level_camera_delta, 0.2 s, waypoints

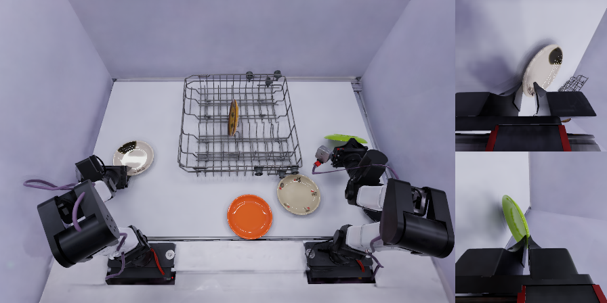R 437 739 474, -4 28 96, 0 -96 28, 5. L -360 836 397, -15 75 64, 4 -64 77, 25. Camera 858, 1 86 50, 100 -1 0

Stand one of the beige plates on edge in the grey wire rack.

R500499500501499500495 L500500500500501501497
